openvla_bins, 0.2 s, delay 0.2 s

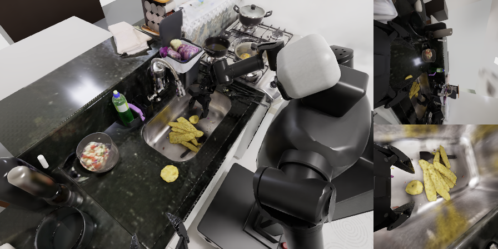R 49 -55 1206, -34 72 60, -58 -67 47, 92. L -104 273 539, -51 -51 70, 85 -44 30, 92. Camera 822, -1 -58 -81

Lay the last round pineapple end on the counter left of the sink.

126 132 135 128 127 128 238 128 128 128 128 128 128 255
